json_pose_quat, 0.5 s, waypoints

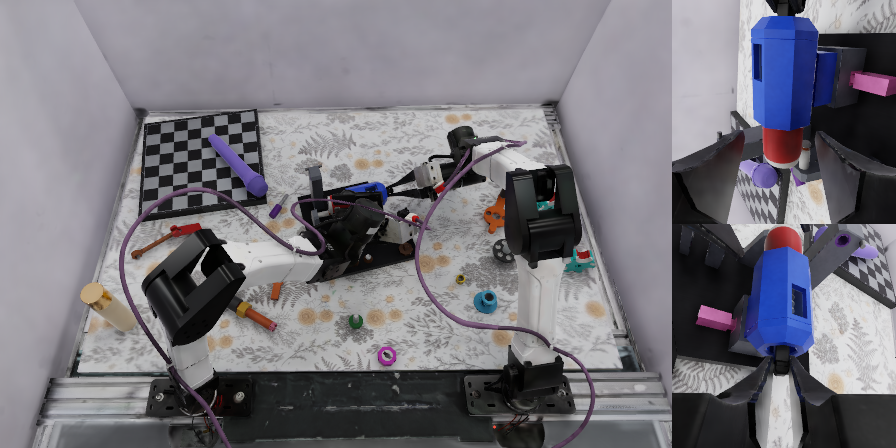R 420 -85 103, -11 97 -23, 82 22 53, 12. L 366 5 123, 83 -27 -48, -53 -17 -83, 61. Camera -181 24 963, 51 2 -86, 0 -100 -2
{"right": {"position": [0.420, -0.085, 0.103], "rotation": [0.328, -0.334, -0.710, -0.527], "gripper": 0.012}, "left": {"position": [0.366, 0.005, 0.123], "rotation": [0.227, -0.615, 0.601, -0.458], "gripper": 0.061}}

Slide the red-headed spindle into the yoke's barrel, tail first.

{"right": {"position": [0.416, -0.089, 0.099], "rotation": [0.081, -0.091, -0.728, -0.675], "gripper": 0.000}, "left": {"position": [0.366, 0.006, 0.121], "rotation": [0.225, -0.611, 0.608, -0.454], "gripper": 0.060}}
